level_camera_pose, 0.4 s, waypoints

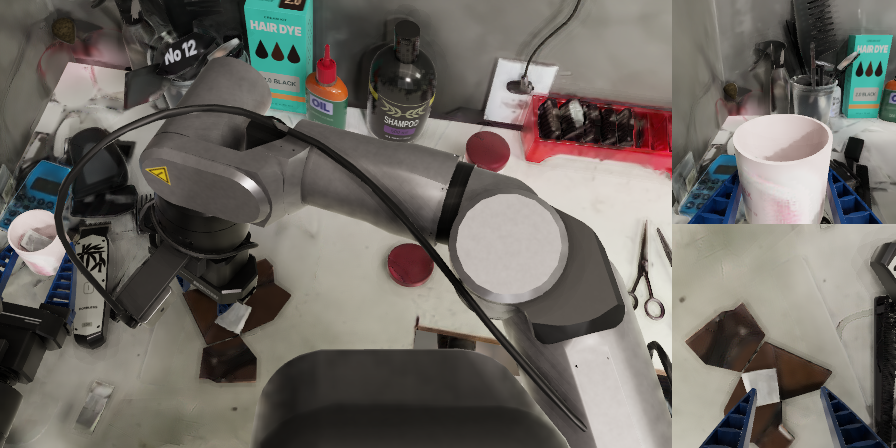R -135 788 356, -13 99 -9, -82 -6 56, 45. L -307 750 390, 20 0 98, 98 0 -20, 53. Camera 857, 1 87 49, 100 -1 0
R466697339487599491418494556045 L423688348520500598598500480053

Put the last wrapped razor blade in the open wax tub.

R472705337500600500409500542046 L423688348520500598598500480011
